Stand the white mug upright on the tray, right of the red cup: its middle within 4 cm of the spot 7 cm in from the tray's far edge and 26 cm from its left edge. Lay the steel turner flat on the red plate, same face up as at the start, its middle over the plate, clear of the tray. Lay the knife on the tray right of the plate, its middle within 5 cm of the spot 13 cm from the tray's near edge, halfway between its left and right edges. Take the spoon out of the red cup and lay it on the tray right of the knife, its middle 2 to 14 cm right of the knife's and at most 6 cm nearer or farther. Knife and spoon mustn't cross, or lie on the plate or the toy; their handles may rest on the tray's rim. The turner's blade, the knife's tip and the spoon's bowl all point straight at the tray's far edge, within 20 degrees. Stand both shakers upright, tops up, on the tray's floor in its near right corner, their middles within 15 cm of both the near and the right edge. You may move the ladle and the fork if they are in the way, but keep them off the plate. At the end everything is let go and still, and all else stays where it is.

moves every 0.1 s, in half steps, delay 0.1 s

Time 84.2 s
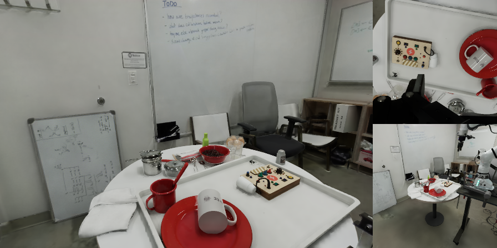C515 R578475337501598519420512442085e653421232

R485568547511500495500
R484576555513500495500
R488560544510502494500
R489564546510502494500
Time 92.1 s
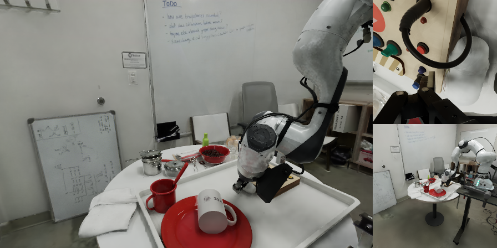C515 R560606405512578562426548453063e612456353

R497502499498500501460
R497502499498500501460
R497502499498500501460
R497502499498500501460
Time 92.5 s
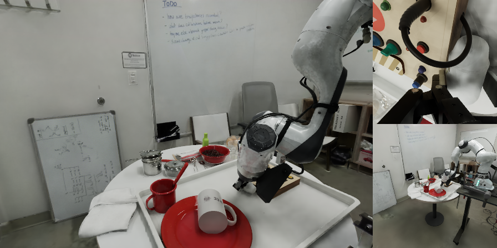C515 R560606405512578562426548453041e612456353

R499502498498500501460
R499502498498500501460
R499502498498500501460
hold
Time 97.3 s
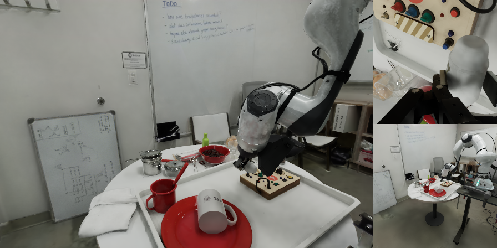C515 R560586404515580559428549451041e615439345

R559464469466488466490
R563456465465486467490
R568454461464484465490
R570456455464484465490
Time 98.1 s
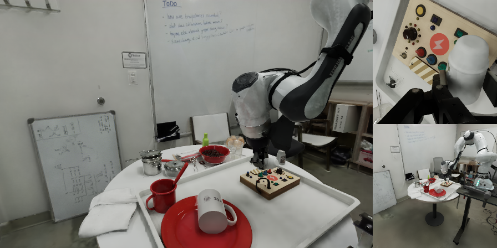C515 R577580396540586532453549426041e617432341

R571478453465486463490
R570486455463486464490
R568492456463486464490
R565502459463488464490e484514509
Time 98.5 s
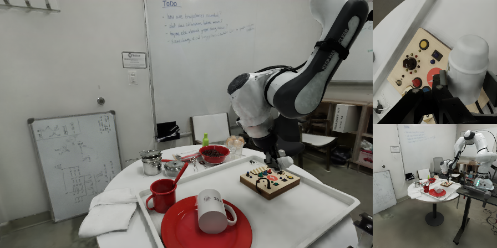C515 R586579391553582521465544417041e616432341

R559512460463488464490e478526516
R556524463463488464490
R554532469463488464490
R555542470461490464490
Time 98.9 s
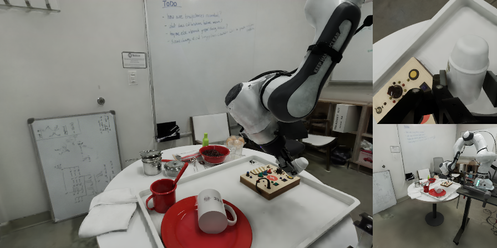C515 R595580385566574512479534408041e614435342

R556548472461490464490
R556550472461492464490
R556552472463492464490
R554552473463492464490
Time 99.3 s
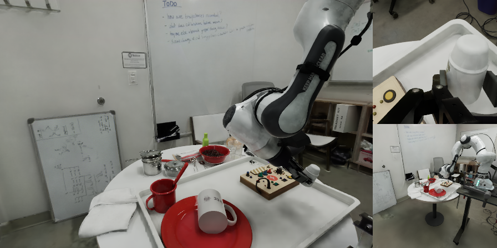C515 R604586379579562504489519402041e610444347

R552552474462492462490
R543556480467494468490
R532556484474496474490
R520544491482498484490e470564511
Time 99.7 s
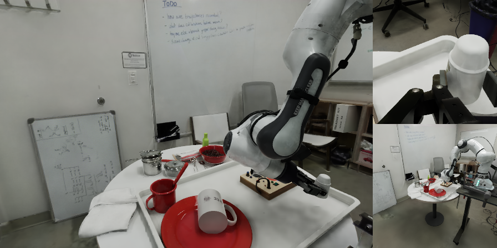C515 R613595374589546498497502400041e605457352

R511538500490500491490
R502530506496500495490
R499526507
R499524507
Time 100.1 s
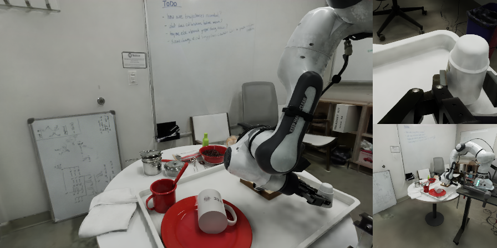C515 R614601373591542498498499400041e602465353

R499522507
R499518507
R499518507
R499518509
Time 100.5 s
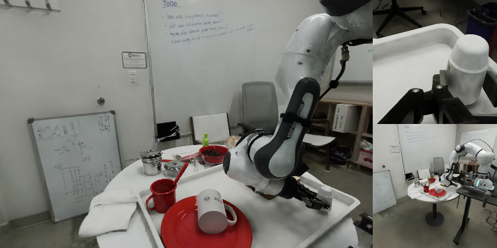C515 R614604373591542497498498400041e601468354

R499520509
R499516509
R499510509
R499506509
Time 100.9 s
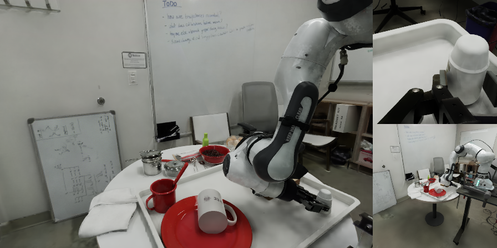C515 R614606373591542497497498400041e600470354

R499502509
R501502508
R501502508
R501502508
R500502506
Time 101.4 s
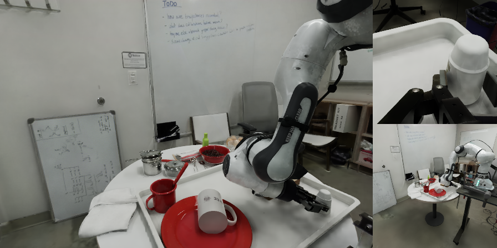C515 R614606374591541497497498400041e600470354

R500502504
hold
hold
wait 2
R500502500500500500521
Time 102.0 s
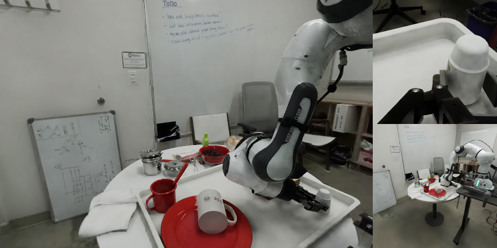C515 R614606374591542497497498400041e600470354

R500502500500500500521
R500502500500500500521
R500500500500500500515
R500500500500500500506
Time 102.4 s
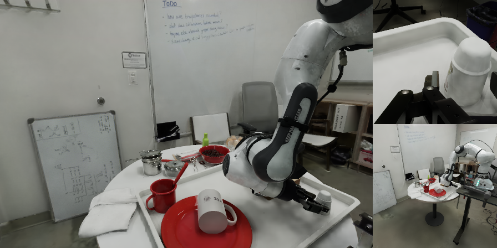C515 R614606374591542497497498400059e600470354

hold
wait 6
R483474501
R466448501
R457428507
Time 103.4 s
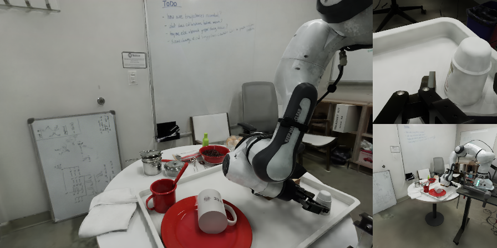C515 R613606374591542497498498400062e600469354

R455410512500504500500
R470410528507516506500
R487418540514528513500
R505432554520538517500
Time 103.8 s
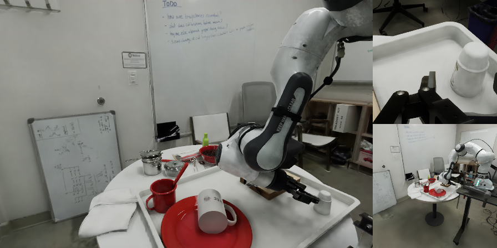C515 R607598379589545496495502400062e601464353

R517446562523544523500
R522460567525546529500
R519466566528548530500
R516468565529548529500e560458499
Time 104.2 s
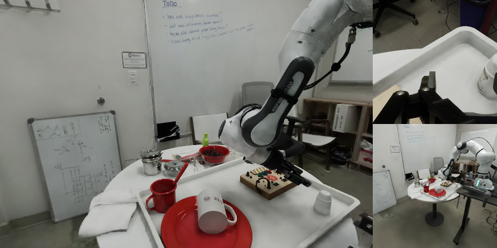C515 R610592390583554487479509403062e607459353

R512468564529548527500e552462495
R510468565529546527500
R508468566528546525500
R511470567528546525500
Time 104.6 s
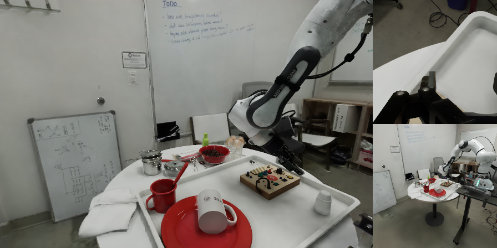C515 R612589402571567479457517411062e615455353

R513472568528548525500
R514474570528548525500
R512476571528548525500
R511476572528548525500
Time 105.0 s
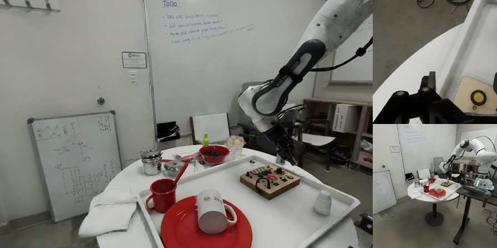C515 R616587416555580476436522426062e623453354

R508478570529548527500
R506478571527548528500
R506480571527548528500
R504482572525548529500
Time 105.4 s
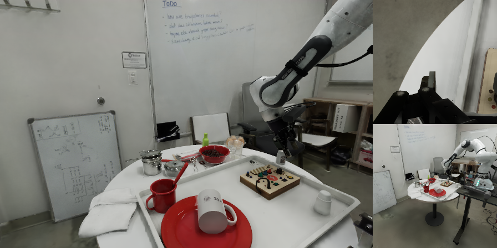C515 R619584428539589479420522444062e629453354

R503484575525548529500
R501490575525550529500
R502494577525550529500
R500498578523550529500
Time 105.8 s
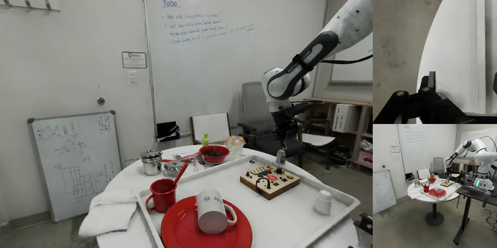C515 R622582440524596485408517464062e635454353

R501498580524548531500
R501502580524548531500
R499504576524548531500e530530505
R496506552516536523500e521522504
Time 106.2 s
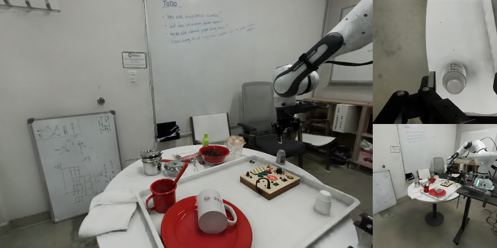C515 R624581452509599495401508485062e640458354

R493516540511528517500
R491524530507522512500
R490524524505518511500
R492528516501514508500
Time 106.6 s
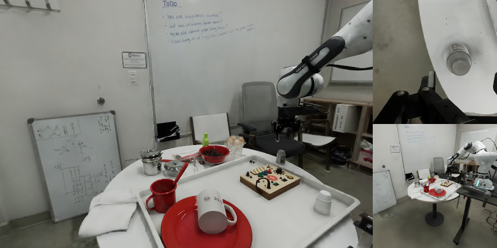C515 R624584457502600500400502494062e642461355

R494526511500512506500
R494524507500510504500
R493522505500510504500
R493520505502508504500
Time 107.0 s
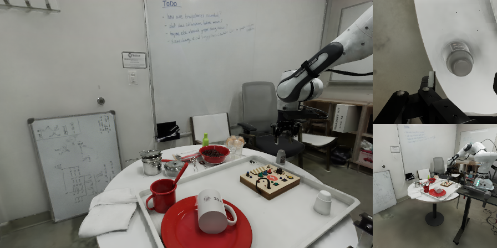C515 R624588458501600500400501495062e642465356

R493520505501508502500
R493518505501508502500
R493512505501508502500
R494506507501508502500
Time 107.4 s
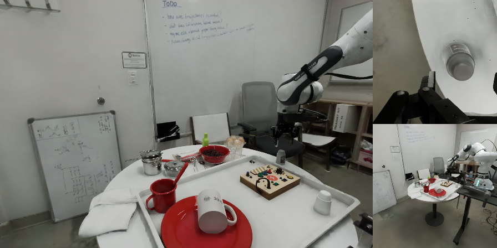C515 R624591458500600500400500496062e642466356

R496502506501508502500
R495500504500508500500
R495498504500508500500
R494498502498508501500
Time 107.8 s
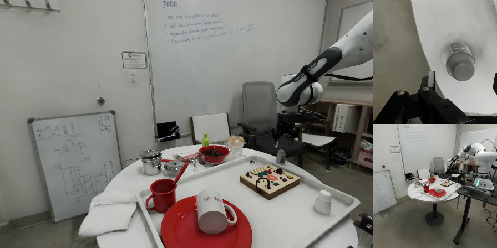C515 R624591458500600500400500496062e642467356

R494500502498506501500
hold
hold
hold
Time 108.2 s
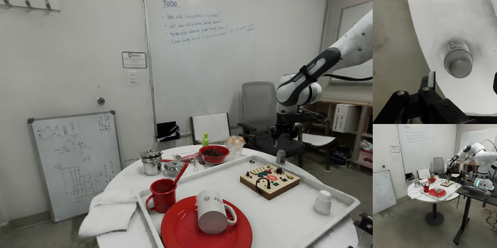C515 R623591459500600501400500499062e642467356

R502498495
R503498497
R501498497
hold
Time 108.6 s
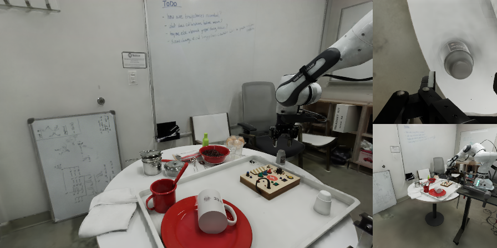C515 R623591459500600500400500499062e642468356

hold
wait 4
R500520500
R501540502
R502556504
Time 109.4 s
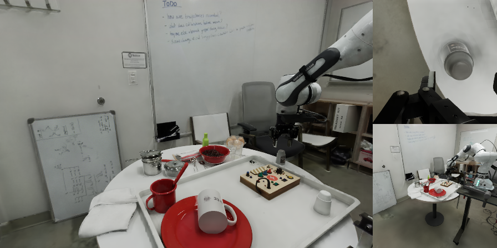C515 R623592458500600499400500499062e641469357

R500564506
R499564509
R501558513
R502544514506498500500
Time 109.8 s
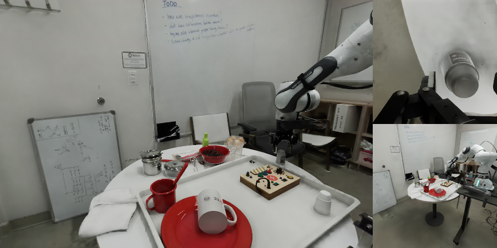C515 R623601457500600497400500500062e641475358

R503530518507496501500
R503518518507496501500
R503510518506496500500
R503506516506496500500
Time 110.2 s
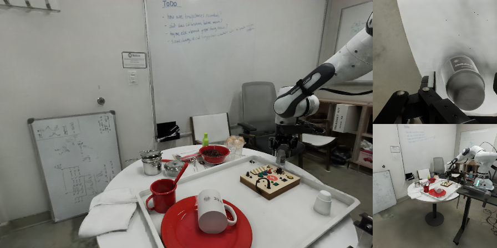C515 R623604457499600497400499501062e640478358

R501504513506496500500
R500504511506496500460
R502504510506496500460
R501504508504496500460
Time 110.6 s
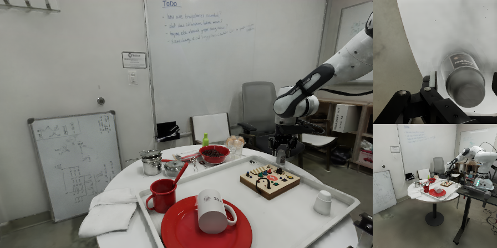C515 R623605459499600499400499501050e640479358

R502504506504496498460
R502502504502498499460
R503502501502498499460
R503502501502498499460
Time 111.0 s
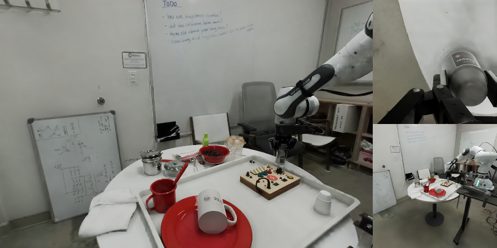C515 R623605459499600500400499499040e640479358

R502502499500500500460
R501502497
R501502497
R501502497
R501502497
R501486493
R501470491
R501442487
R500416480
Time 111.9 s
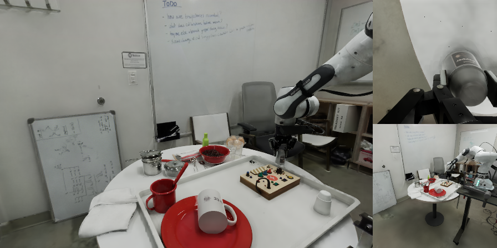C515 R623604460500600501400500499040e640477358

R500388474
R498368464
R497392462
R497424458
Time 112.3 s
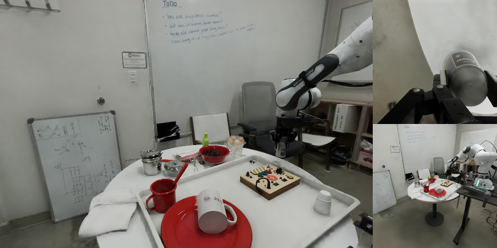C515 R624592461499600503400499498040e642470357

R497456458493502499490
R494474461493504499490
R494480466494504500490
R495478472494504500490
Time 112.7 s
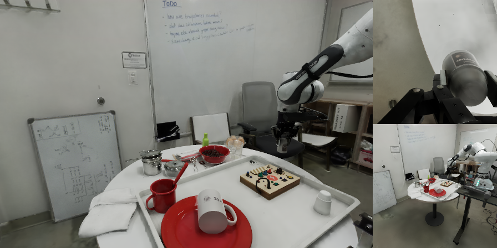C515 R624589459499600502400500497040e643464355

R497478477496504500490
R497482482
R496490486
R496498491
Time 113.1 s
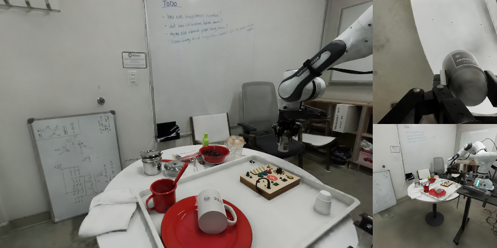C515 R624586457500600501400500499040e643462355

R497504497
R498506501
R499506503
R498504505
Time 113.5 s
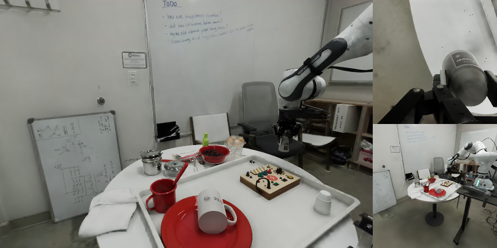C515 R624586455500600500400500499040e643460354

R498504505
R498504505
R499504507
R499504507
R499504507
R499504507
R500504506
R500504506
R500504506
R498502505
R498502505
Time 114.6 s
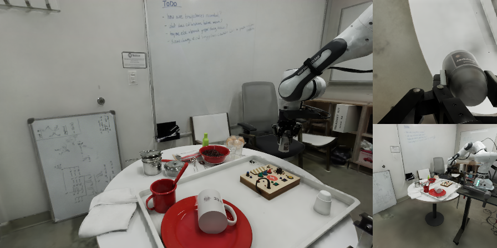C515 R624586455500600500400500500040e643461354

R497500503
hold
hold
hold
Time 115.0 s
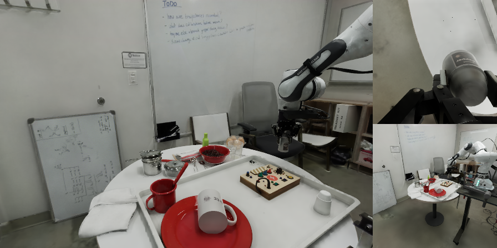C515 R623586456500600500400500499040e643461354

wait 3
R502492469
R500486439
R500478413
R502470391
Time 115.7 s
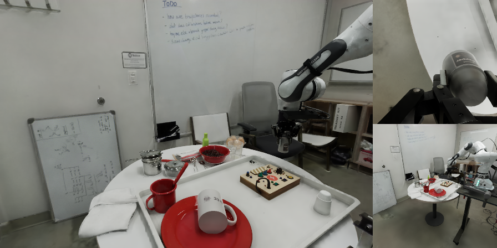C515 R622587453499600500400499498040e644459353

R505460378
R505456372
R505460368
R505466363
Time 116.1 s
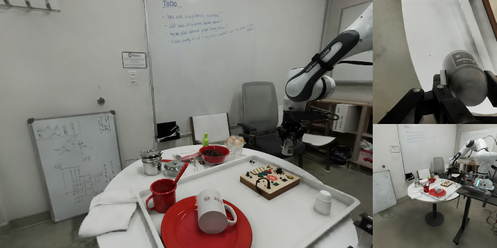C515 R622584440498600499400498497040e646449349

R507472367503504497490
R507480367503504497490
R507488367503504497490e492418445
R507492371503504497490e487424449
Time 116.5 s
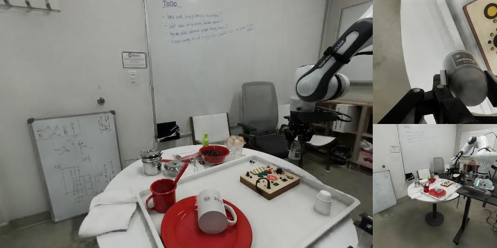C515 R621583426497600499400497497040e647440344

R509500372504504494490
R508504375504504494490
R507508378504504494490
R505512378504504494490
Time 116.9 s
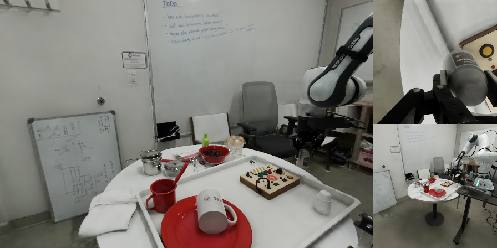C515 R621586413497600499400497497040e646435341

R505514378505504496490
R504514386503504497490
R503522403
R502526421
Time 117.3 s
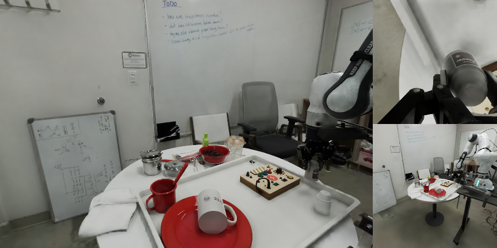C515 R622592397499600498400499497040e644433340

R501522441504504498490
R497524458
R494528470
R494530476
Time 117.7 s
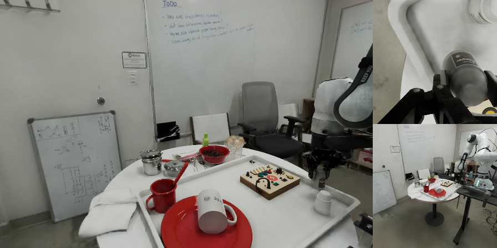C515 R623596392500600499400500497040e641434341

R494528481
R495526487
R496520491
R494518492
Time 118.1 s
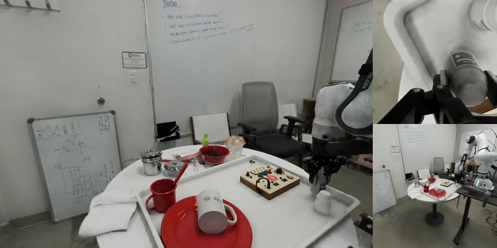C515 R622600391500600499400500497040e640437343

R494520492
R494520492
R494516492
R494512492
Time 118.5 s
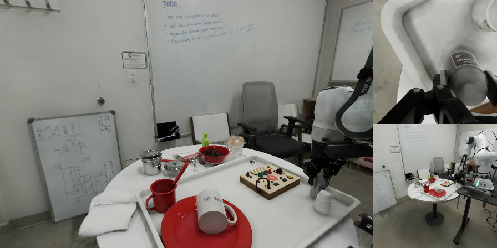C515 R622602391500600499400500497040e640438345

R496506491
R496502491
R496502491
R495500489
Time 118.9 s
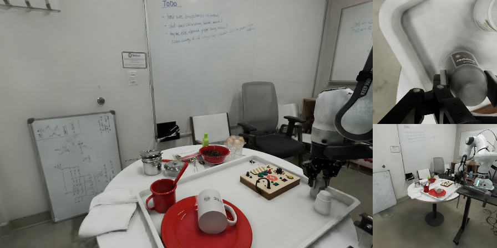C515 R622603391500600499400500497040e639439345

R495500489
R497500488
R497498488
R499498492
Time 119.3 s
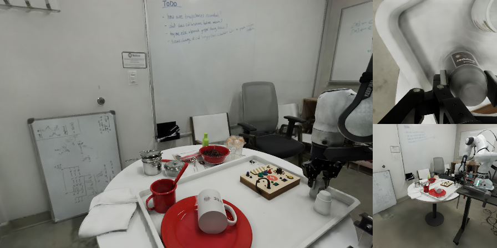C515 R622603391499600500400499499040e639440345

R500496494
R499496498
R500496500
R503496501
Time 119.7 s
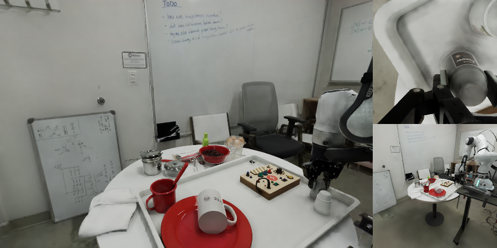C515 R622603390499600500400499499040e639440345

R503496501
R503496501
R503494501
R501494502
R501496502
R500496500
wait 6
R500500500500500500520
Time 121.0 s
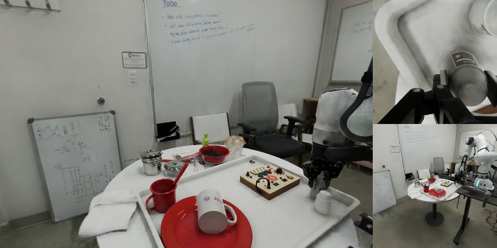C515 R622603390499600500400499499040e639439345

R500500500500500500520
R500500500500500500520
R500500500500500500514
R500500500500500500505
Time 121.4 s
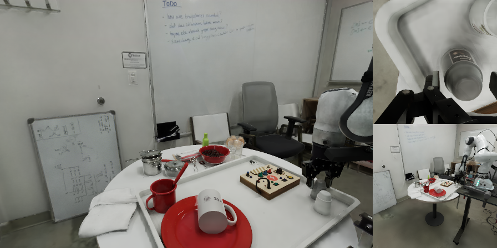C515 R622603390499600500400499499060e639439345

hold
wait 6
R502470499
R500440500
R493416503
